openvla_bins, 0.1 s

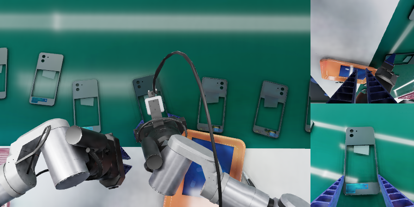R 2 43 1134, -16 -36 92, 97 -24 8, 74. L -69 147 1004, 34 21 92, -20 -94 29, 19. Camera 1107, 0 -30 -95

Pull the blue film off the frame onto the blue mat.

128 128 129 128 128 128 82 128 128 128 128 128 128 50
